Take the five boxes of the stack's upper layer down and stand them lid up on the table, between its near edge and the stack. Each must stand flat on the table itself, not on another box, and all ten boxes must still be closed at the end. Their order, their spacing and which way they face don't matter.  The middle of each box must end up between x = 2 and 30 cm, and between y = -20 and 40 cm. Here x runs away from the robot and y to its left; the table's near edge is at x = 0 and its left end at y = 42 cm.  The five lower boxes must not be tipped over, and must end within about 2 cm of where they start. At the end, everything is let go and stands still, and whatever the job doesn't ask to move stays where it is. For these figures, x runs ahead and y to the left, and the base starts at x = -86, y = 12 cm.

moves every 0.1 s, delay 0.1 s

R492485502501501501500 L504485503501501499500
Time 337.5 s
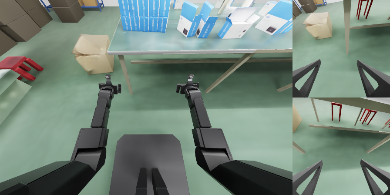C560 R576630350510550586599485497099e580610232 L435631349487551585599516505099e433609231

R487469504503502501500 L509467508503503498500
R477448509506501502500 L513448512506504497500
R469439512507500503500 L512437516507505498500
R470433514509501503500 L512430520509505498500
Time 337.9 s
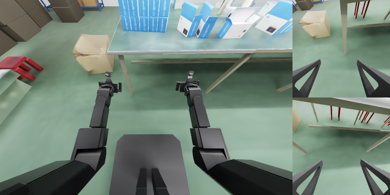C560 R572622350512552585599486494099e577610233 L439624349492554584599512501099e433609233

R471435512509502503500 L511429519509504498500
R471438510508502503500 L513433516508505497500
R470438510507501503500 L513434515508505498500
R472437510507501503500 L511434515508504498500
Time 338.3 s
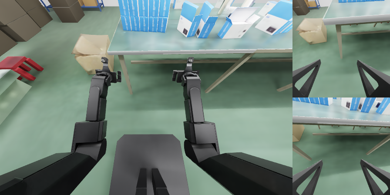C560 R561601354514547587599490490099e569610242 L444603355500549587600508495099e433607241

R472437510508501503500e487491534 L512434514508504497500
R472438508508501503500e490489536 L513434514508504498500
R472440508507501502500 L514435513508505498500
R473440508507502503500 L515435513508505497500
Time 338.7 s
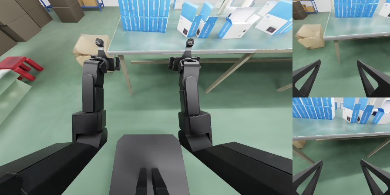C560 R552580357515542590599493486099e563607254 L449582360507544589599504490099e432604252

R470440508507501504500e485481541 L514436513507504497500
R474445507506501503500e493479539 L514441511507504497500
R478449507506500501500 L514446510507504497500
R489471504504500501500 L512467505504503498500
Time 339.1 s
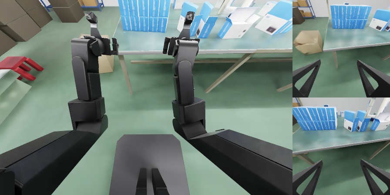C560 R542559360516537592599498483099e557600268 L452562365513539591599501486099e433598264

R493489501 L508483502503502499500
L505494500
L505495500
L505496500
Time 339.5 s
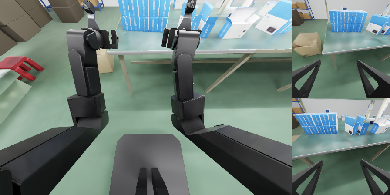C560 R539554361516534593599500483099e555598272 L453557366515537592599500484099e433596268

L504495500
L504496500
L503495500
L503496500
L501496500
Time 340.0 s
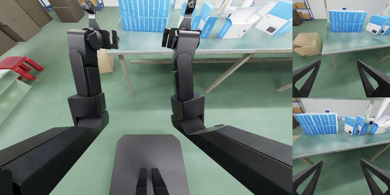C560 R539554361516534593599500483099e555598272 L454557366515536592599500484099e433596268

L500497500
hold
hold
hold
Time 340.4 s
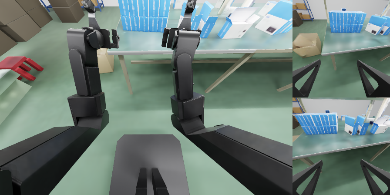C560 R539554360516534593599500483099e555598272 L454556366515536592599500483099e433596269

hold
Le486495500
Le472490500
L497501500500500504500e462485500
L494500500e461482500
Le463480501
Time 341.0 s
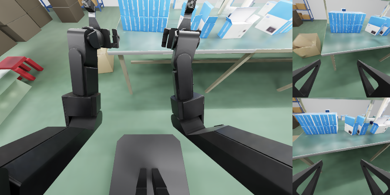C560 R539554360516534593599500483099e555598272 L455555366516535592599500483099e425593269

L502502499e461477502
L498503499e459473502
L496503500e459470502
L499504500e462468503
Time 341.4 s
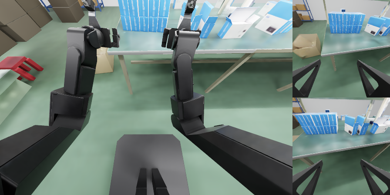C560 R539554360516534593599500483099e555598272 L455555366516535592598500483099e414586270

L498505499e463465504
L497504499e464463504
L496504499e467461505
L496504500e469459506
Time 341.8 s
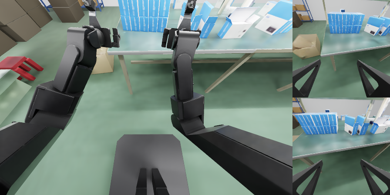C560 R539554360516534593599500483099e555598272 L456554366517534592598500482099e404576271

L496505499e477468504
L494504499
L497504499
L498504500
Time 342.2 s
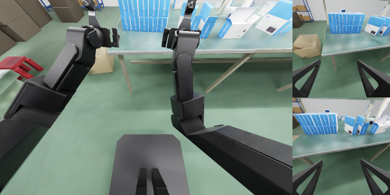C560 R539554360516534593599500483099e555598272 L456555366516535592598501483099e398569272

L497501500
L496500501
hold
hold
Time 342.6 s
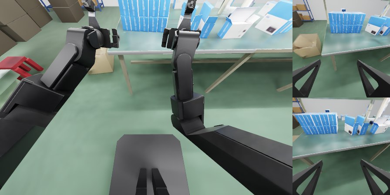C560 R539554360516534593599500483099e555598272 L455555366516535592599501483099e397567272

hold
hold
hold
Re514496505
Re527492511
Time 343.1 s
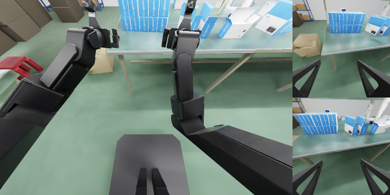C560 R539554360516534593598501483099e556598273 L455555366516535592599500483099e396566273

R499497501e536488515
R506494503e539484518
R499493503e537480521
Re538478519
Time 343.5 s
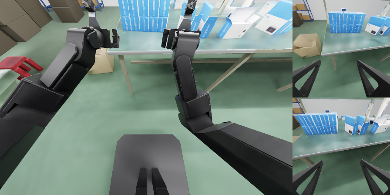C560 R539553360515534593599501483099e565595276 L455555366516535592599500483099e396566273

R502504500e539477517
R503504500e539474518
R502502500e537470520
Re535467520
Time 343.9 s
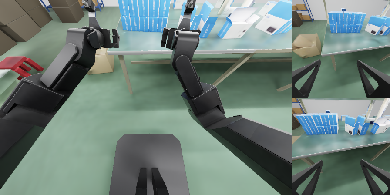C560 R538553360515534593599500484099e576588282 L455555366516535592599500483099e396566273

R502503500e533466519
R503504499e531464519
R503503500e529462519
R503503500e526460519
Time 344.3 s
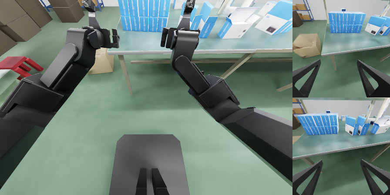C560 R538553360515533593599500484099e585578288 L455555366516535592599500483099e396566273

R503503500e523458519
R504503499
R505503500
R503505499
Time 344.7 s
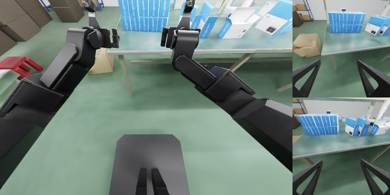C560 R538553360515533593599499484099e591568293 L455555366516535592599500483099e396566273

R502504499
R503500500
R502498501
hold
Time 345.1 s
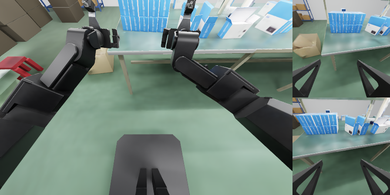C560 R539554360515534593599500484099e592566293 L455555366516535592599500483099e396566273

hold
hold
hold
B505500500
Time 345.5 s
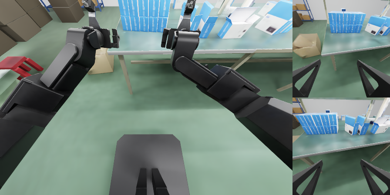C560 R539554360515534593599500484099e592566294 L455555366516535592599500483099e396566273

B510501500
B515501500
B519502500
B520502500
B521503500
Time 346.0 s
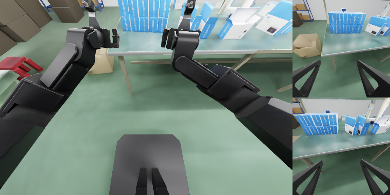C561 R539553363515534593599500484099e593565296 L455554368515535592599500483099e397565275

B520503500
B520503500
B520503500
B520503500
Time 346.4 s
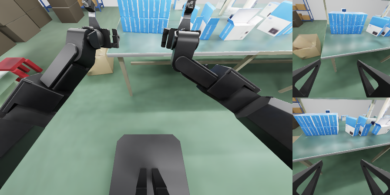C560 R535551364515534593599500484099e589563297 L451552369516535592599500483099e393563276

B521503500
B521503500
B521503500
B521503500
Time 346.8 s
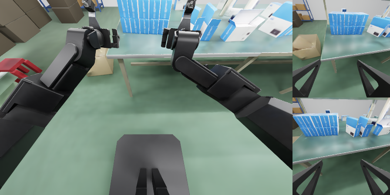C561 R540553363515534593599500484099e594565297 L456554369515535592599500483099e398565275

B520503500
B520503500
B520503500
B520503500
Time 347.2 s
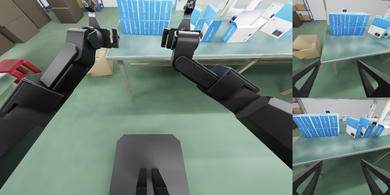C560 R540556364516534593599500483099e593568297 L456557369516535592599500483099e398568276

B520503500
B521503500
B521503500
B521503500
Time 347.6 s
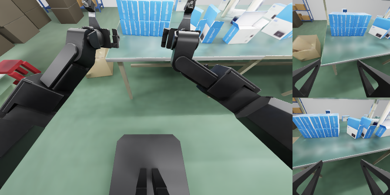C560 R539550363515534593599500484099e592562297 L455552368515535592599500484099e397563275

B521503500
B520503500
B520503500
B520503500
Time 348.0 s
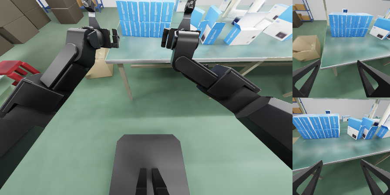C559 R540551364515534593599500484099e594563298 L456552369515535592599500484099e398563275

B520503500
B520503500
B520503500
B521503500
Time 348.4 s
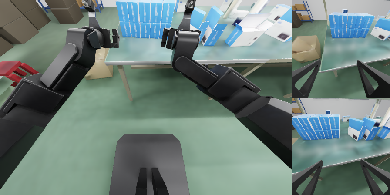C560 R536551363515534593599500484099e590563296 L453552367515535592599500484099e395563274

B521503500
B521503500
B521503500
B520503500
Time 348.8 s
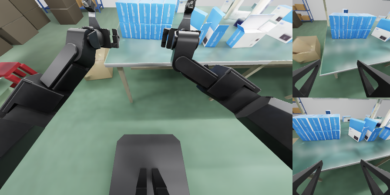C560 R539548363516534593599500483099e592560296 L455549370516535592598500482099e396560277

B520503500
B520503500
B520503501
B520503500
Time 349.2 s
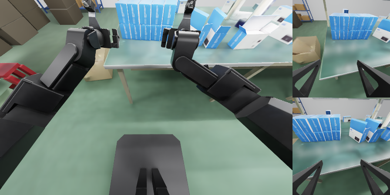C560 R538552364516534593599500483099e591563297 L454553370516535592598500482099e395564277

B521503500
B521503500
B521503500
B521504500
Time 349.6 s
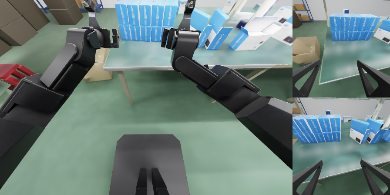C561 R541552367515534593599500484099e595564300 L457553372516535592599500483099e399564279

B520504500
B520503500
B520503500
B520503500
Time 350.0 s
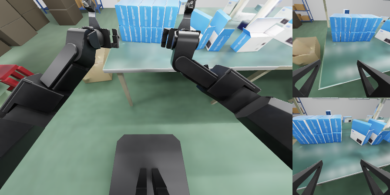C560 R540549362517534593598500482099e593561295 L456551368517535592598500482099e397562276

B520503500
B520503500
B521503500
B521503500
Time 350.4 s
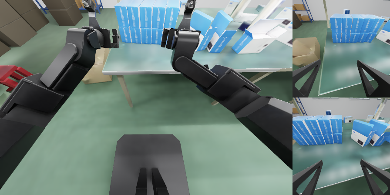C560 R537551362516534593599500483099e591563296 L454553368516535592598500483099e395564276

B521503500
B521503500
B520503500
B520503500
